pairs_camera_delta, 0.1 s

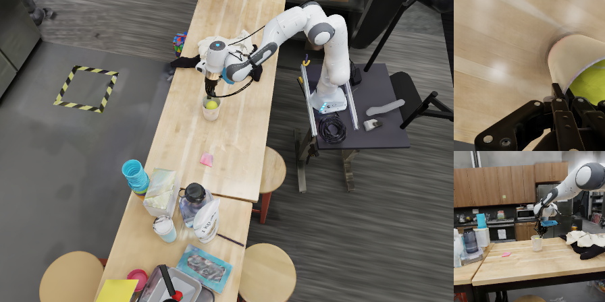R -95 -291 1732, -16 54 83, 24 83 -50, 5. Camera 1527, 2 -45 -89

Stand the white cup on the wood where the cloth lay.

position x=-7 y=+6 z=+6 rotation rx=-1.8 ry=-0.4 rz=-0.9 grip=-5
